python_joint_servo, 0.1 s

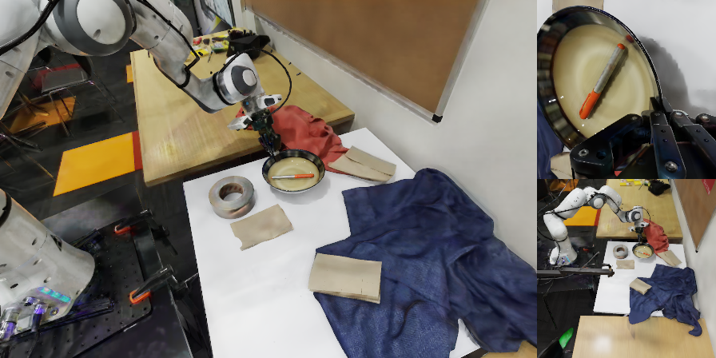R joints 25 56 -8 -85 -31 127 38, 649 114 66, 2 -53 -85, -4 85 -53, 4. Camera 299 -502 683, 32 63 -71, 85 -52 -9
arm.servo_j([0.440, 0.984, -0.135, -1.490, -0.532, 2.221, 0.669])
arm.gripper.move(0.004)

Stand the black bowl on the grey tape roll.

arm.servo_j([0.440, 0.978, -0.135, -1.494, -0.532, 2.217, 0.666])
arm.gripper.move(0.000)
